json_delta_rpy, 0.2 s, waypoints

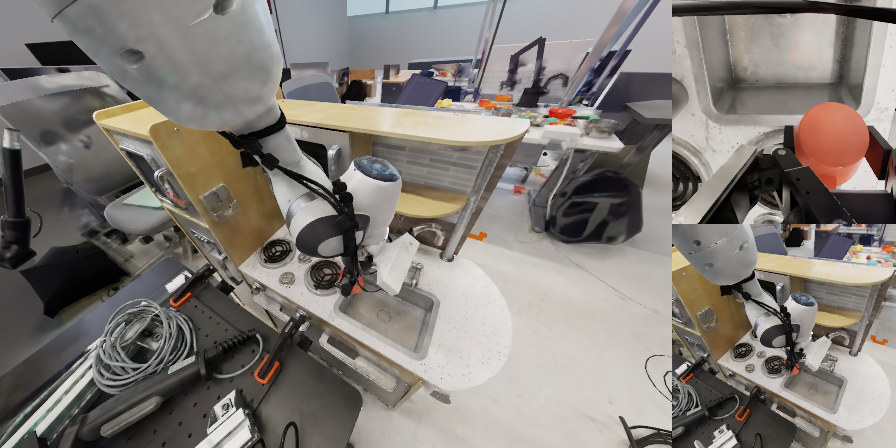R 542 -142 87, 0 12 -99, -100 -4 0, 53. Camera 291 -296 574, 58 44 -68, 55 -83 -7

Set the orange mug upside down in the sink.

{"arm": {"position": {"x": 0.6, "y": -39.3, "z": -12.6}, "rotation": {"roll": -13.6, "pitch": 0.0, "yaw": 0.6}, "grip": 0.16}}
